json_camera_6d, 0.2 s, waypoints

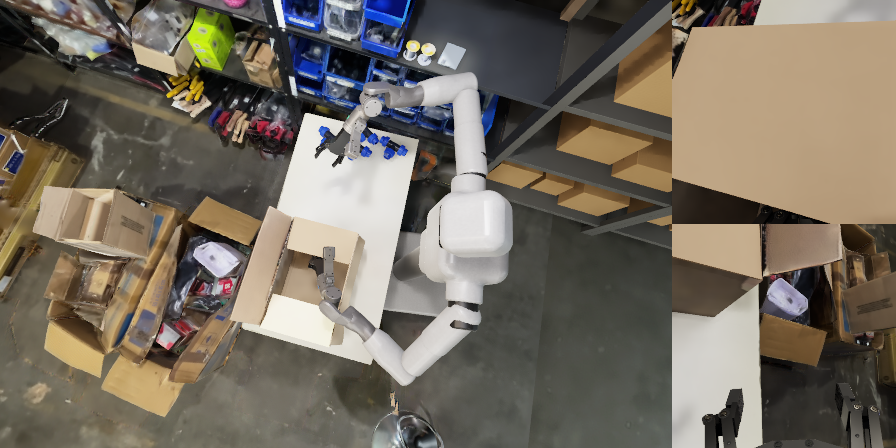R -37 -233 1215, -59 62 52, -79 -32 -52, 72. L -78 124 1357, -24 -56 80, 95 1 30, 0. Camera 1588, 0 -23 -97
{"right": {"position": [-0.037, -0.233, 1.215], "rotation": [0.154, 0.717, -0.680, -0.794, -0.320, -0.517], "gripper": 0.072}, "left": {"position": [-0.078, 0.124, 1.357], "rotation": [0.175, -0.831, -0.527, 0.954, 0.011, 0.299], "gripper": 0.000}}

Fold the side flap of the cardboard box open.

{"right": {"position": [-0.037, -0.233, 1.216], "rotation": [0.146, 0.713, -0.686, -0.793, -0.331, -0.512], "gripper": 0.072}, "left": {"position": [-0.077, 0.114, 1.344], "rotation": [0.176, -0.821, -0.543, 0.953, 0.003, 0.304], "gripper": 0.000}}
